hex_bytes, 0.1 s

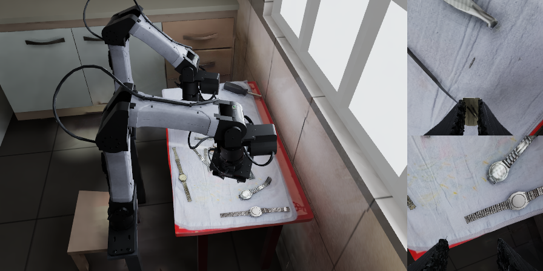R 80 723 581, 7 97 24, 96 0 -28, 41. L -43 847 948, -1 100 0, -87 -1 -48, 13. Camera 884, 0 70 72, 100 -1 0

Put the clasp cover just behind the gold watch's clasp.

8008008008008008008D88968547FD800800800FFF
